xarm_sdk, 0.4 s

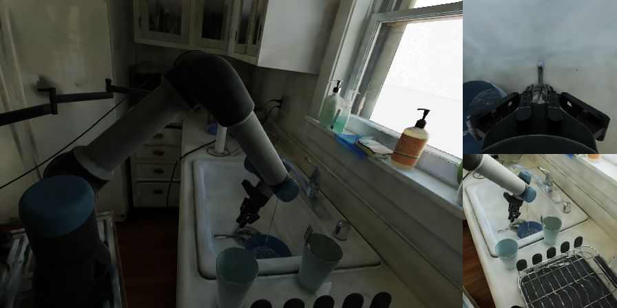R 551 101 -113, -48 5 -88, 28 95 -10, 28. Camera 82 -461 525, 50 76 -42, 86 -49 14
arm.set_servo_cartesian([550.8, 100.7, -112.5, -173.5, -27.8, 160.5])
arm.set_gripper_position(277)

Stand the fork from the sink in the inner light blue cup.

arm.set_servo_cartesian([559.1, 97.7, -160.3, -173.4, -26.5, 161.1])
arm.set_gripper_position(275)
